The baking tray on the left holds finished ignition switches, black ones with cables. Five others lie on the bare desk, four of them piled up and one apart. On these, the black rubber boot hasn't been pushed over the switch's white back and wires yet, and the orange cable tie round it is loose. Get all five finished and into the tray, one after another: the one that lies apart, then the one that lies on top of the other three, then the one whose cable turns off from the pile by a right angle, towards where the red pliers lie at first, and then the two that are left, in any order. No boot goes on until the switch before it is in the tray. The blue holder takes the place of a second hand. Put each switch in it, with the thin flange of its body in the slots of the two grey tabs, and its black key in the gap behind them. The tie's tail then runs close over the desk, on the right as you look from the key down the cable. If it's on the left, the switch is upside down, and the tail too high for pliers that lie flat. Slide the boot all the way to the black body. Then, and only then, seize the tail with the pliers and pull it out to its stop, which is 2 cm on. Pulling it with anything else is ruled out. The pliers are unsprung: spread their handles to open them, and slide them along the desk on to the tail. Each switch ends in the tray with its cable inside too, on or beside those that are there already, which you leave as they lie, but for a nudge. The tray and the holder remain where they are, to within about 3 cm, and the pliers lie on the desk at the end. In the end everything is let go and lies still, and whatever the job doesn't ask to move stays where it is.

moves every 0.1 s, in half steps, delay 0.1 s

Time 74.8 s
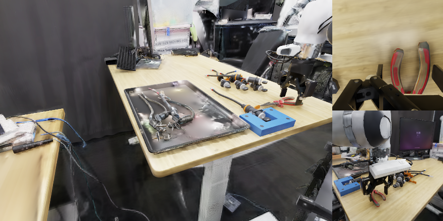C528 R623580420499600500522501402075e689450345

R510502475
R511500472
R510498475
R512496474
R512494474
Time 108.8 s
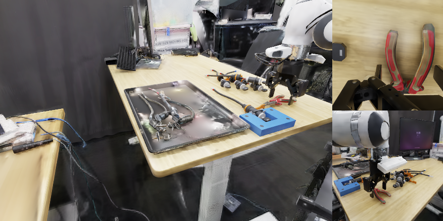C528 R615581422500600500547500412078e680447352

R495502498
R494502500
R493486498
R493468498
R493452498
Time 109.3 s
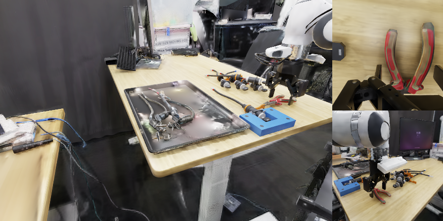C528 R615581421500600499547500412078e680447351

R495442498
R500440496
R504440494e481454460
R494456483500482496474e480464471
R482472475499466496474
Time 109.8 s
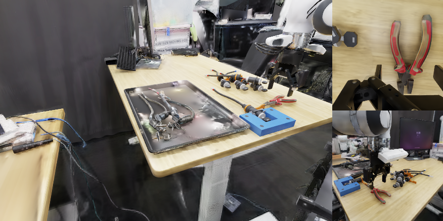C528 R612571422496600499548500412077e681445348

R471486464497454497477
R464494462497450499487
R459498464496446501500
R453498467495446504500
R449500468493446505500
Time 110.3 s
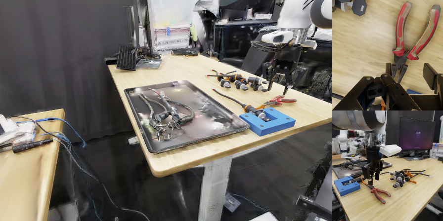C528 R606568418498600496571499430052e680444348

R447500469494446507500
R446498471494446507500e498516522
R447498473494444507500e494516524
R448496475495444504500
R448496477494446502500
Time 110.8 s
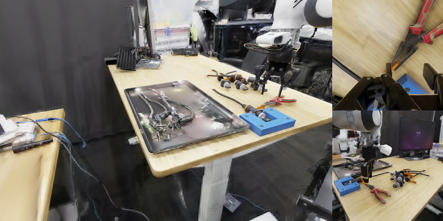C528 R598569412496599490591499459052e680447351

R449494479494446500500
R447494480492446501500
R447494480492446501500
R447494480492446501500
R447496480492446501500
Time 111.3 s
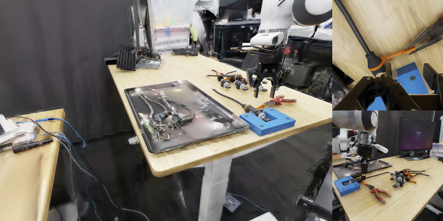C528 R589568406501599485600498494052e677449357

R448496481492446501500
R448496481492446501500
R448496481492446501500e460512535
R461508487494460500500e464512529
R473520491496472500500
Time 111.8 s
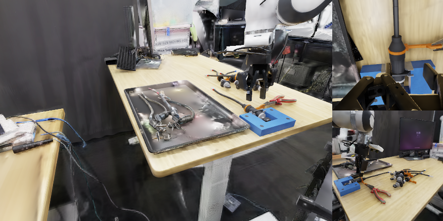C528 R580568402506598481596500529052e672453363

R490532495497484499500
R497540499500492500500
R501540502
R500538504
R494534507
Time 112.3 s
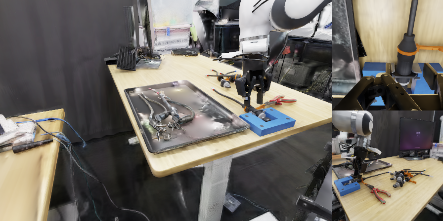C528 R579573399509597478593500537052e669455366

R492526507
R490524506
R490524506505500502500
R490526506505500502500
R491526505505500502500
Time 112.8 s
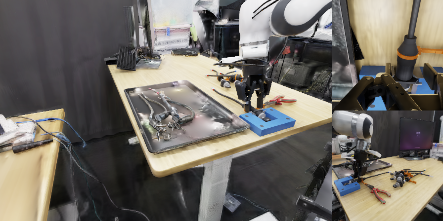C528 R579576399509597478593500538052e669457368

R490522508507502502500
R488516509507502502500
R488512509508502503500
R489508511508502503500
R489508511507502502500
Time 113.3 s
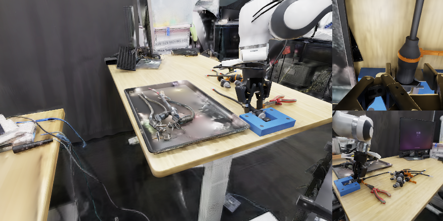C528 R579578398509597477592500538052e668457368

R490508508507502502500
R491508505504502500500
R494506502
R498504501
hold
